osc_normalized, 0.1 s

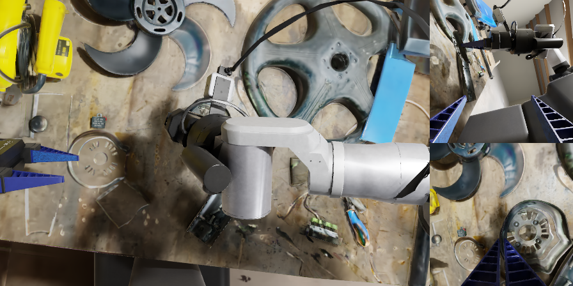R 359 -54 131, 34 19 -92, -24 -93 -28, 8. L 278 149 226, -2 -100 1, -29 2 96, 103. Camera 297 3 861, 3 -16 -99, -1 -99 16

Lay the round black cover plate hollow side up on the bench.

[0.006, 0.001, -0.023, -0.062, 0.016, -0.006, 1.00, 0.002, 0.000, 0.000, 0.000, 0.000, 0.000, -1.00]
